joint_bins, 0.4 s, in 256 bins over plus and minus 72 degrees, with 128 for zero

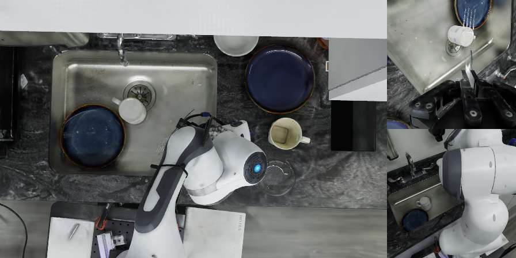R joints -22 -6 -6 -136 40 124 -32, 477 -119 320, 26 48 -84, 28 79 54, 10. Camera 415 -148 1509, 4 0 -100, 11 -99 0

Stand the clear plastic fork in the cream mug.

123 136 119 150 125 115 92 1
